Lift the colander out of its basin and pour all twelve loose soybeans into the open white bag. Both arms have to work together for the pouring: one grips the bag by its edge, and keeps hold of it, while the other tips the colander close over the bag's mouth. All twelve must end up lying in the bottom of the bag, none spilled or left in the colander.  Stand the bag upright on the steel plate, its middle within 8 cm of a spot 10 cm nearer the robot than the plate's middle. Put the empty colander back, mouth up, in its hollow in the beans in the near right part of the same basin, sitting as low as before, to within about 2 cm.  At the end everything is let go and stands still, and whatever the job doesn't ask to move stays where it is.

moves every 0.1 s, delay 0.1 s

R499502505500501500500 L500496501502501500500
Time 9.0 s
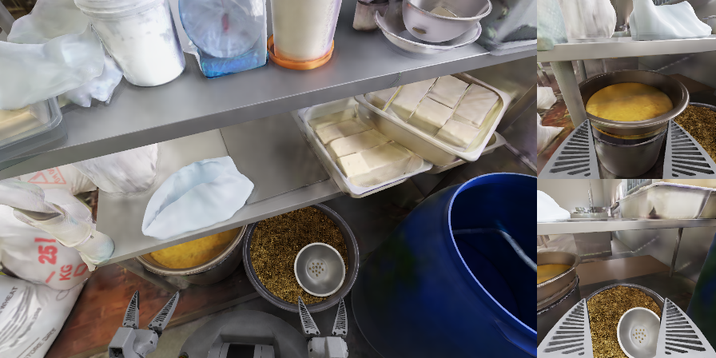C556 R535720283504538593600502495119e510667125 L404723288501541591600501499119e399663127

R498505510499503500500 L499492501504501500500
R497511523498506500490 L499483501507502499487
R495514534498508500490 L499475502510503498487
R494517546499510500484 L498466503514505498479
R493521552498512499490 L497461504516505498487e490496500
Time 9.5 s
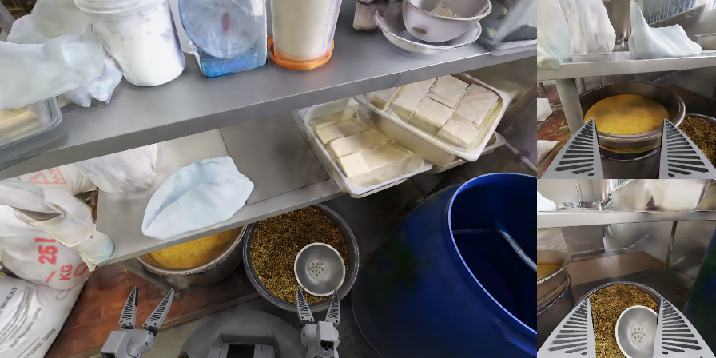C556 R533726292512541590599502486106e507679133 L403714290505529595600500495102e399661126

R493527550497511499484 L496459504517505498479e488502502
R494531546496509500490 L498458504518506499487
R495540536494506500484 L498456505519506499479
R495546528492504499490e495526543 L497455506519506498487
R495552522491502499485e502522538 L498456512515505498483
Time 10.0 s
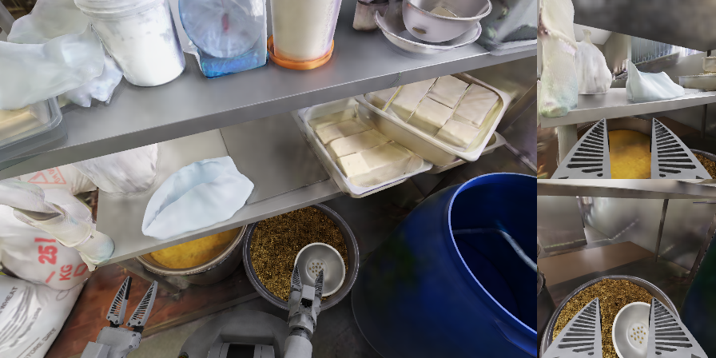C556 R531744312526549583596500471078e499699158 L402693292515499599599498485066e395664128

R495554520491501499491 L499456517512504499491
R498555518490501498486 L502456527507503500492
R496555518490501499491 L504457535502502500500
R497553517491501499488e504513538 L506456543497502501500
R496552516491501499493e506512537 L508457547495502502500
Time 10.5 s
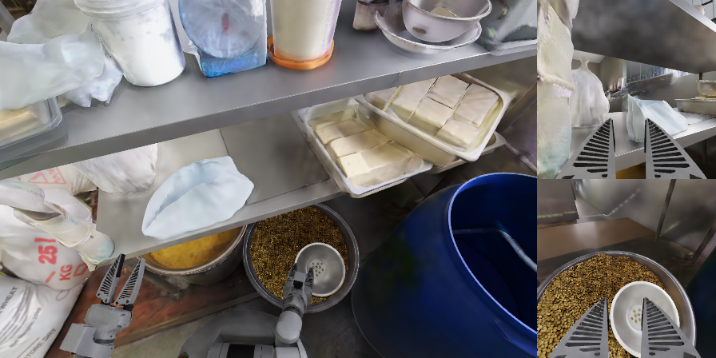C556 R528772320528562573595493469054e499707176 L401672304519487597598499481051e386674137

R499548515492500497492 L512462548493502502500
R498543515493500498500 L512466547491501502500
R497540513494500498500 L513475545489502504500
R495538512495499497500 L514480544487502506500e435505603
R495537511495499497500e507504527 L509486538488501506500e442484595
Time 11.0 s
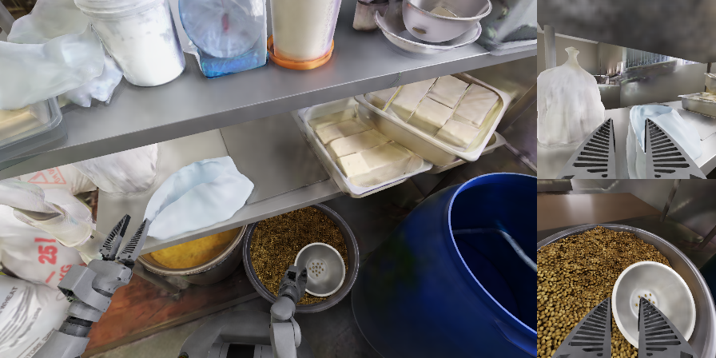C556 R526796326530571564595486471045e500711192 L405660326521506598598496480051e363686167

R497536510495500497500e508503529 L505489534489500507500e451466582
R498530511496499497500 L501490525493500506500
R497526510497499497500 L499491516496500504500
R497517508 L500496507
R497510506 L499497503
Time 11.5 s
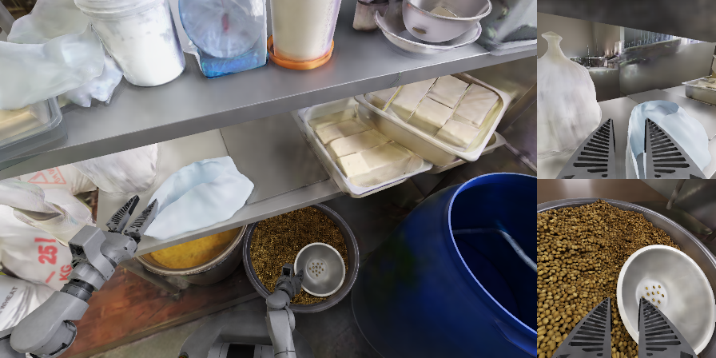C556 R525813329532575558594480474045e502711204 L408657338520522595598499479051e346676197

R499504504
R500500502
R500498502
R500499502
hold
R500498501
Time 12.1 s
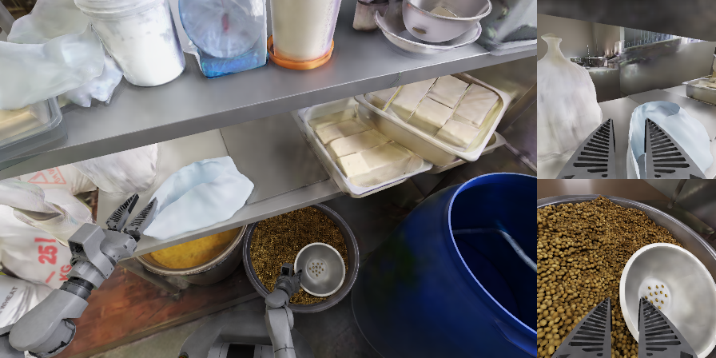C556 R524815330532575558594480474045e502711206 L408657339520522595598500479051e346674198

hold
Re504501502
Re504501502
R502501500
hold
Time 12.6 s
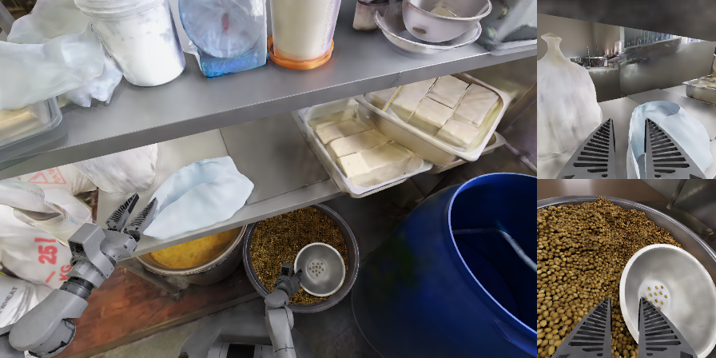C556 R524814330532574559594480474045e503711206 L408657339520522595598500479051e346674198

hold
hold
hold
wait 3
R500503503 L501503501
R501506505 L502505502
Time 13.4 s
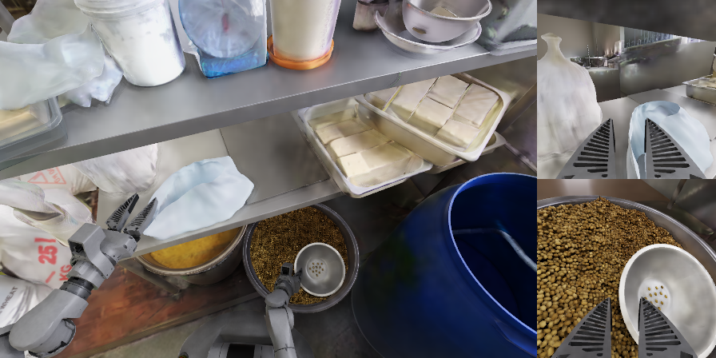C556 R525815330532574559594480474045e503711207 L408657339520522595598500479051e346675198

R503511510499500500495 L502509504
R505516514499500500495 L504512505
R507516517 L506515505
R507516517 L506514505
R505512513 L504511504
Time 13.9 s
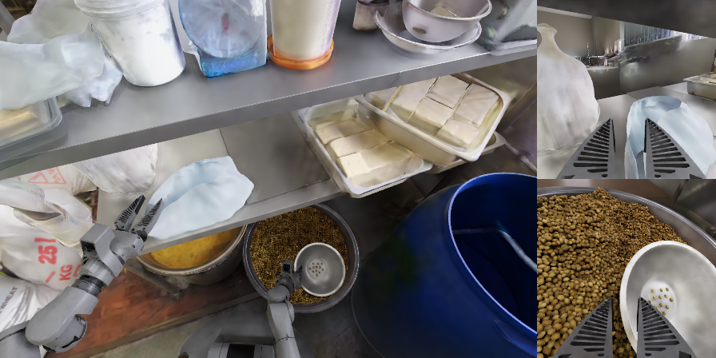C556 R526822335533575558594479474040e504710215 L410663341520523595598500479051e347677198

R504508510 L502507502
R502504506500500500460e505499509 L501503501501500499460
R501501503500500500460e505501503 L501501500501500499460
R503499502501500499480 L501500500500500499467
R502501500500500500489 L501500500500500500492
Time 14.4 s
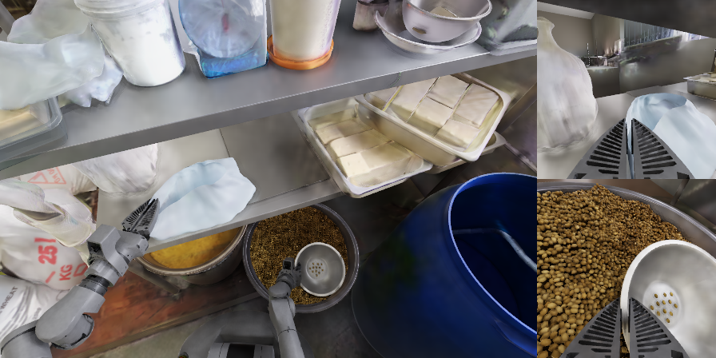C556 R527824338533575558594479474012e506709221 L410666342520522595598499480006e348679198

R501501499500500500489 L500500500500500500494
R501501499500500500489 L500499500500500500494
L500500500500500500494
R501494500 L500496498
R500488500 L500492497
R498480498 L501487496
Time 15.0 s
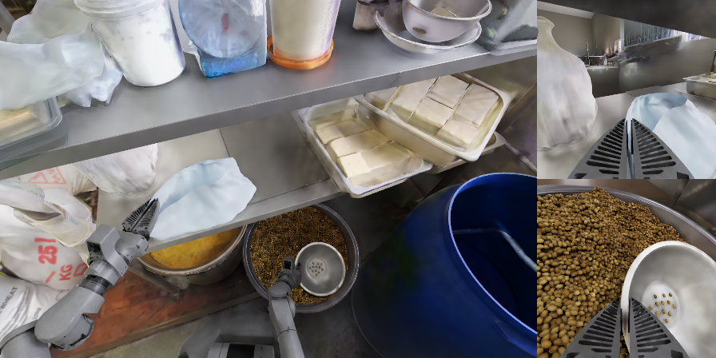C556 R528822339533574558594479474010e506710220 L411665341520522595598499479006e348678198

R497475497499500500491 L501483495
R497477496499499501493 L500484496
R497481497500499501495 L500487496
R499491497500500500496 L500492498
R499499497 L500496499
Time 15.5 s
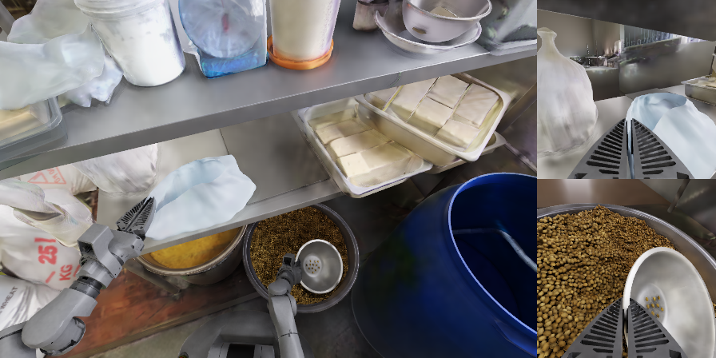C556 R527812339532574559594480474005e506711214 L411659339520522595598499479006e346676200

R499501497
R500501498
R500501497
R500501498
hold
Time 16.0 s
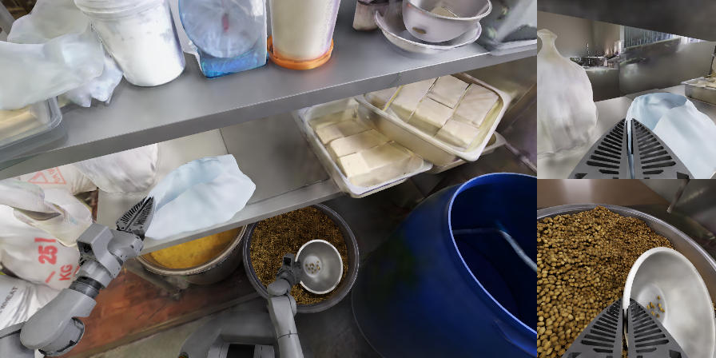C556 R527811339532574559594479474005e506711214 L411658339520522595598499479006e346675200

hold
hold
hold
hold
hold
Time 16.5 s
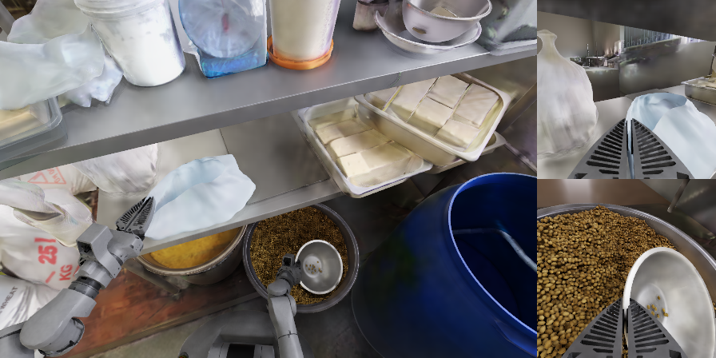C556 R526812339532574558594480474005e506711214 L411658339520522595598499479005e346675199

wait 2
R500498500 L501500494
R500495500 L502500487500501500494
R501488502502499500496 L504502471500503500494
R501483503504499500496 L506503459499504500494
R501479503505498500496 L508507448498506499494
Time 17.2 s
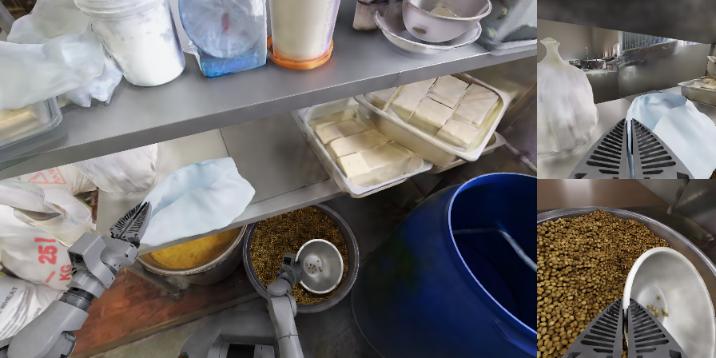C556 R527808339532573560594480474005e506712212 L411656331522520595597500478005e349678192

R500477503505498500496 L508507442498508499494
R500475503505498500496 L507510446498510500494e533513440
R499475503505498500496 L505509452498512500494e533509449
R500474503506498500496 L502510460497515500494
R500474503506498500496 L499508466497517500494
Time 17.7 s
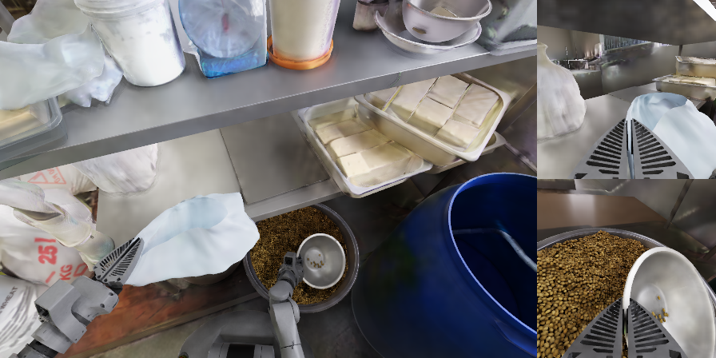C556 R527796341531568567595481474005e508713205 L413657306538522590592501460005e360685168

R500474503505498501496 L497504470498518499494e509496482
R500474503505498501496 L498503468499519499494e503478468
R499472503506499502496 L496518469499517500494e509476460
R497471503506501503496 L494531472498513501494
R495468503506503504496 L493546478498508500494
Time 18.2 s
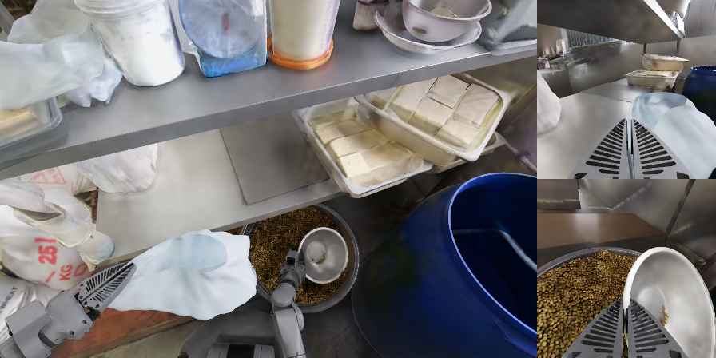C556 R528783342529561573595485474005e510714198 L411661291562524575577502436006e367683158

R495466502506505506496 L491555483499504499494
R495465502506505507496 L490562484
R495464502506506507496 L489565485e525482469
R495464502506506507496 L492566488e514479475
R494464502506506507496 L492571489
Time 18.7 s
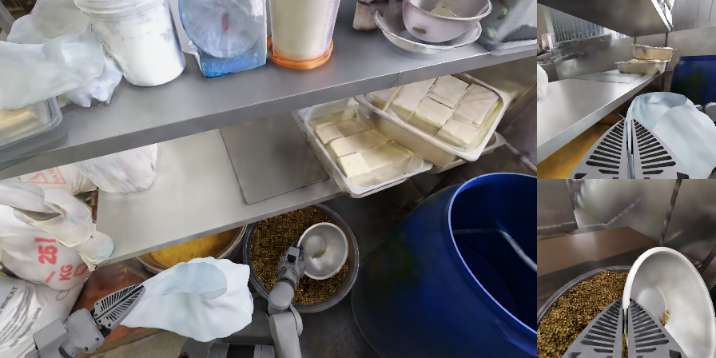C556 R525766344530556577594496466005e505712195 L408689284567523571572501431006e378680145

R495465502506506507496 L496570492
R494464502506506508496 L500568494e499500500
R492463503506506508496e494498499 L503567496e492499504
R492463503506506507496e496498500 L502571495
R494463504507505506496 L506567498
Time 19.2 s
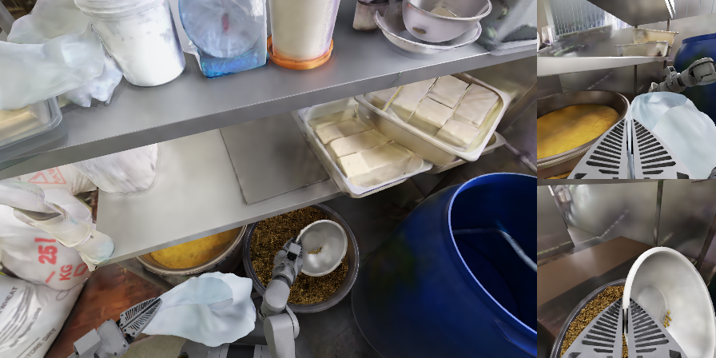C556 R523749344533552579589511456005e499710194 L408724282566524571573500432006e379680144

R492464504507505506496 L510562503e494516518
R487471500506505506496 L520555509e491516520
R486477498505504504496 L526552511
R486483495504504503496e495497493 L538542518500502501494
R484487494504503502496 L545536524
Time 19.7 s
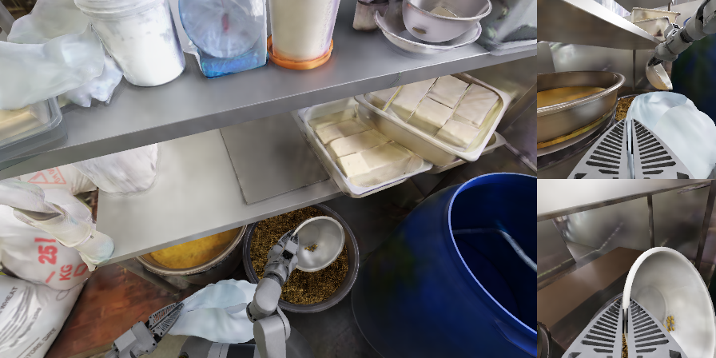C556 R518735344536546581584521450005e494708192 L419753284567525570573500431006e379690153

R482490493504503502496 L548533527501502500494
R483492492503503501496 L549533527e511526531
R483491493503503502496 L550528527501502500494
R483491493504503502496 L550525526
R483491493504503501496 L551516526
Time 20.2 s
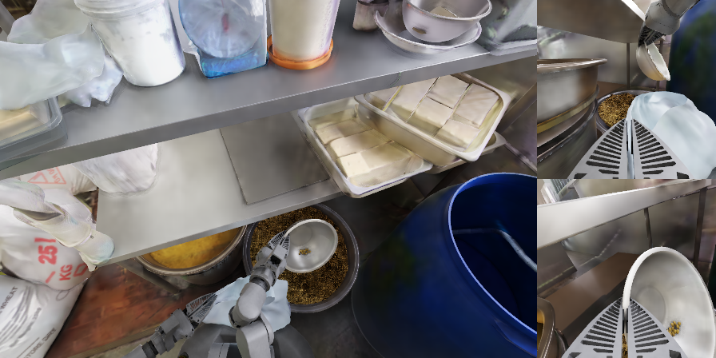C556 R509730341539543582581526447005e491706189 L444770295569525568570500429006e386702166

R483491492503503501496 L553509524
R483491492503503502496 L554503522
R483491493504503502496 L554499521
R485492494503502501496 L548497519
R487493494502502501496e489491494 L541496517
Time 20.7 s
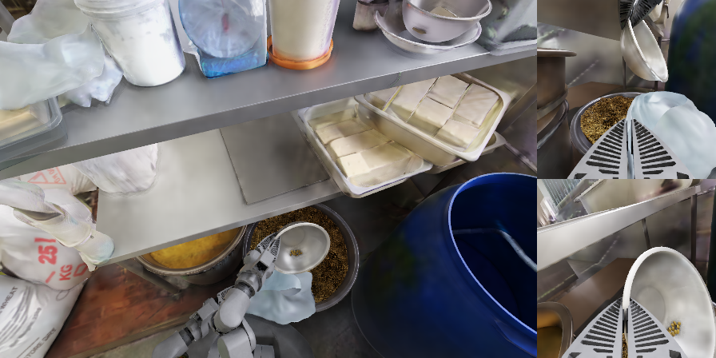C556 R501726337543539582578531445005e488704186 L470773305569525568570500429006e397709175

R491494496e489492495 L529498511
R491497498502501502496 L519499507
R495498500 L510501503
R497499500 L505501500
R498498500 L502502498
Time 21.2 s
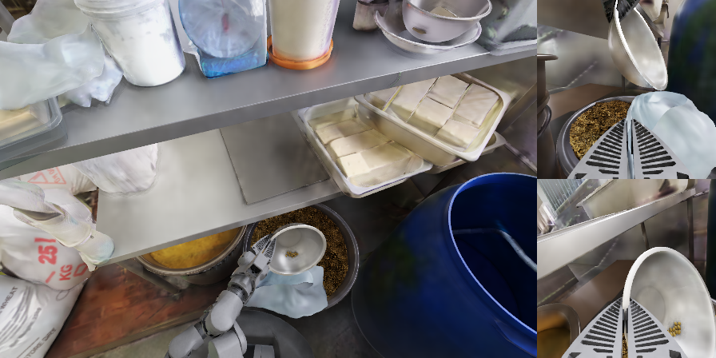C556 R497725336544537581576533444004e485702184 L481772309569524568570500429006e402711178

R498498501 L502502498
R499498501 L502502498
R499498501 L502501498
R499498501 L502501499
hold
hold
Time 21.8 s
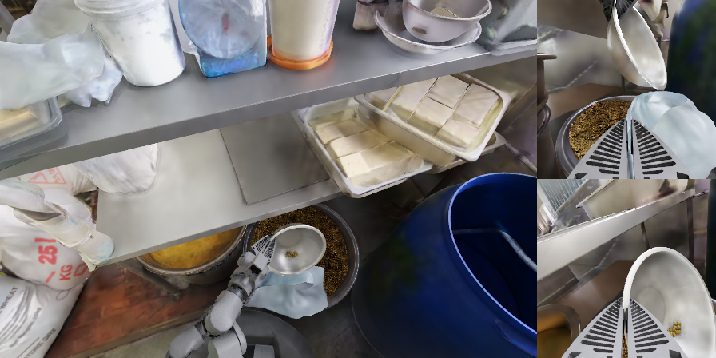C556 R497724336544537582576533444004e485702184 L481773309569525568570500429006e402711178

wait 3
R500499499
R501499498502500500496
R502499494505499502496
R503500491508499503496
R503500488509500503496
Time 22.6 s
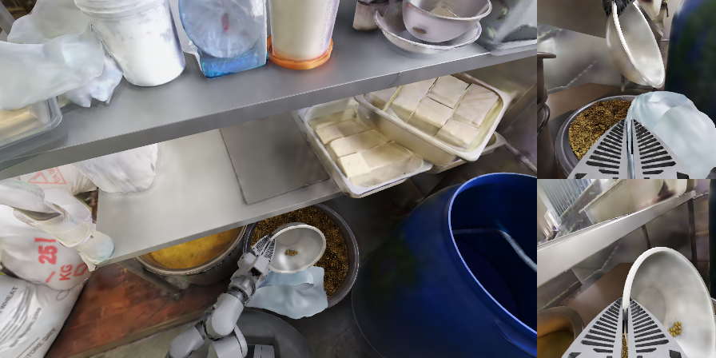C556 R497723335543533584576537446004e487702181 L481773309569525568570500429006e402711178

R503500486509500503496
R503500484509499503496
R505499482510499503496
R505499481510500503496e510497479
R505499480510500503496e508496480
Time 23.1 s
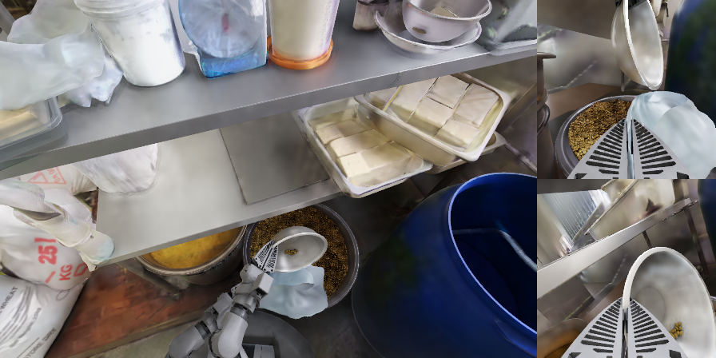C556 R499720329541519589574550455004e494704172 L481773309569525568570500429006e402711178

R506500479510500503496
R508500479510500503496
R508501480509500503496
R507501480509500503496
R506502481509500503496
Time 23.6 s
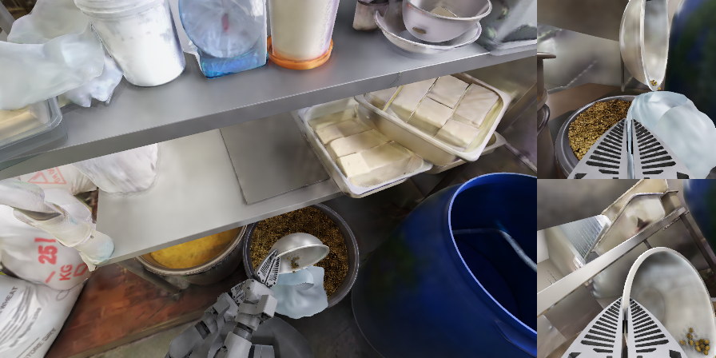C556 R501718319541504591571561466004e498703165 L481773309569525568570500429006e402711178

R505503481509500503496
R504503486507500502496
R503502490505500501496
R502501496
hold
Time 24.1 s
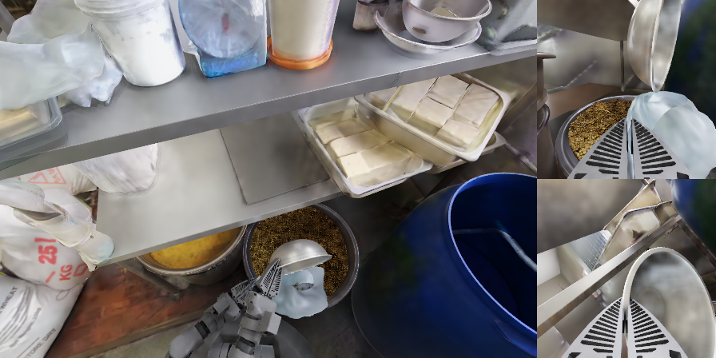C556 R502718312541494591570567474004e501704164 L481773309569525568570500429006e402711178

hold
hold
hold
hold
hold
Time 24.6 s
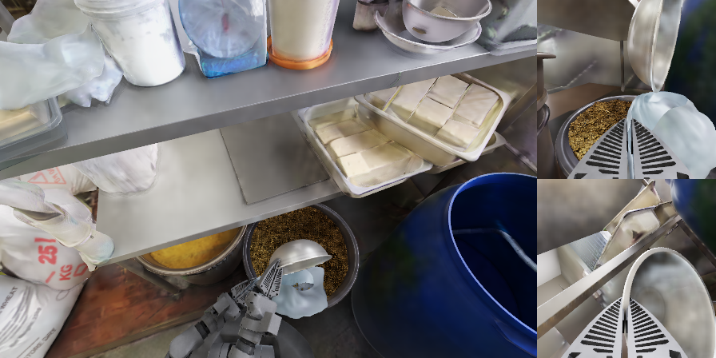C556 R503718312541493591570567474004e502704164 L481773309569525568570500429006e402711178

hold
hold
hold
hold
hold
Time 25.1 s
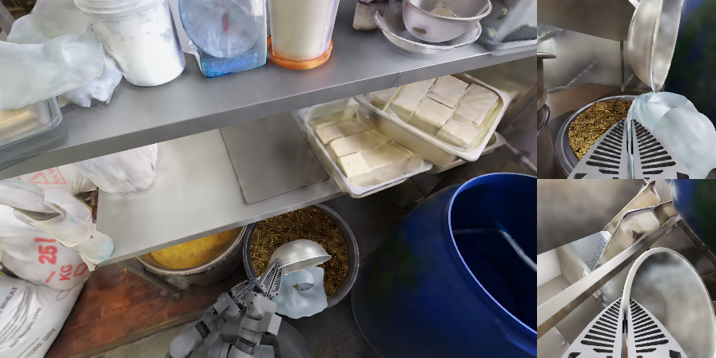C556 R503719312541493591570567474004e502704164 L481773309569525568570500429006e402711178

hold
hold
hold
hold
hold
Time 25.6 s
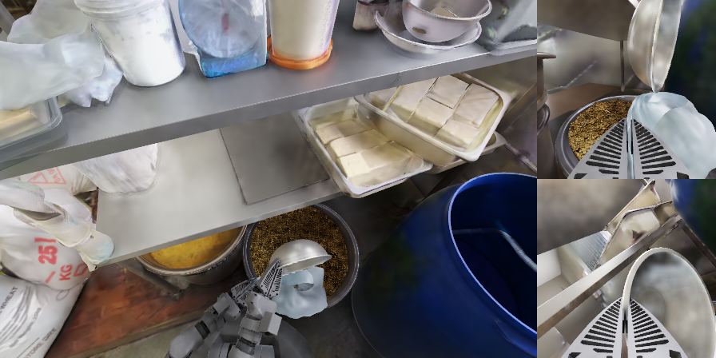C556 R503719312541493591570567474004e502704164 L481773309569525568570500429006e402711178

hold
hold
hold
hold
hold
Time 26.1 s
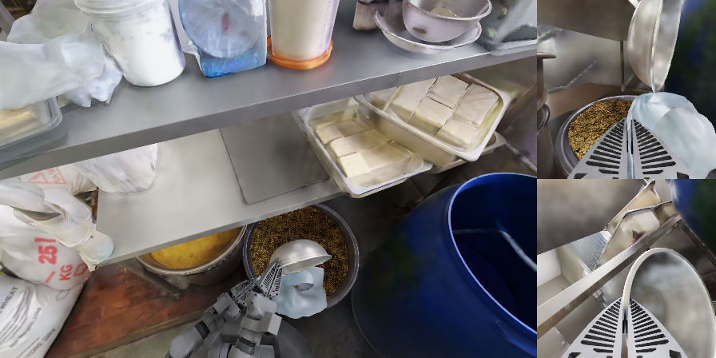C556 R503719312541493591570567474004e502704164 L481773309569525568570500429006e402711178

hold
hold
hold
hold
hold
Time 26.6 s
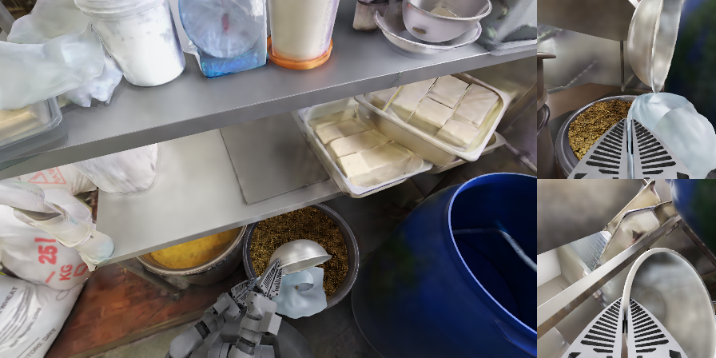C556 R503719312541493591570567474004e502704164 L481773309569525568570500429006e402711178

hold
hold
hold
hold
hold
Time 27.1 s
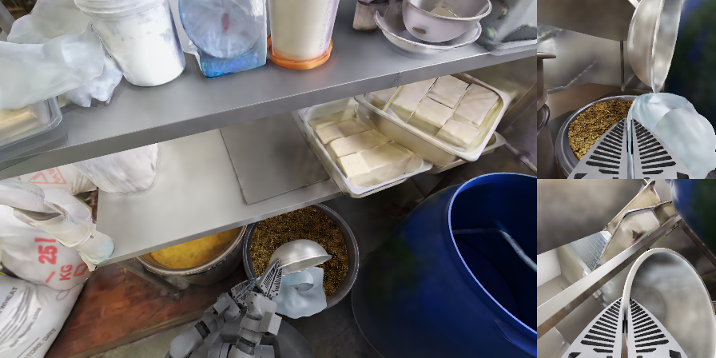C556 R503719312541493591570567474004e502704164 L481773309569525568570500429005e402711178

hold
hold
hold
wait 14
R502501503499500500496 L493500498
R503501506497500499496 L486500496499501500494
